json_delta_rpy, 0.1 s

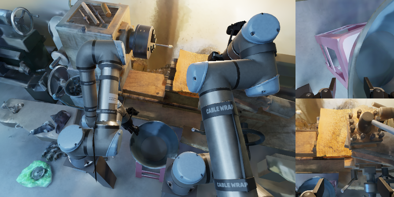R 370 -313 420, 47 -1 -88, 0 -100 2, 88. L 278 79 -254, -11 -38 -92, -24 -89 39, 50. Camera -215 -136 960, 55 13 -83, 24 -97 0

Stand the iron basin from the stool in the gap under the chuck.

{"left": {"position": {"x": -0.6, "y": -1.6, "z": -3.9}}}
